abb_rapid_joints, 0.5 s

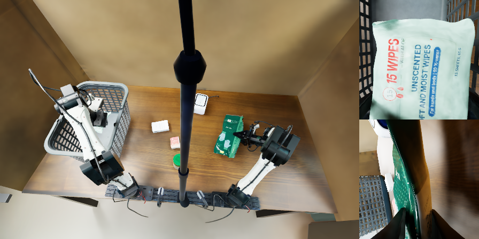R joints -33 123 71 -52 -64 -16, 358 -302 65, 42 81 -41, -18 -37 -91, 25. L joints 38 87 101 -87 6 36, 249 422 290, 30 9 -95, 1 -100 -9, 75. Camera -147 15 979, 54 3 -84, 8 -100 1
T_ROB_R: MoveAbsJ [-33.2,123.0,71.2,-51.9,-64.5,-15.7], vmax, fine, tool0;
T_ROB_R: g_MoveTo 25.2;
T_ROB_L: MoveAbsJ [37.8,87.1,100.6,-87.0,6.0,35.7], vmax, fine, tool0;
T_ROB_L: g_MoveTo 75.0;

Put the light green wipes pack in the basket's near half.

T_ROB_R: MoveAbsJ [-38.8,122.2,70.2,-40.5,-65.7,-1.2], vmax, fine, tool0;
T_ROB_R: g_MoveTo 22.4;
T_ROB_L: MoveAbsJ [44.1,86.3,81.7,-72.3,8.6,39.0], vmax, fine, tool0;
T_ROB_L: g_MoveTo 71.3;
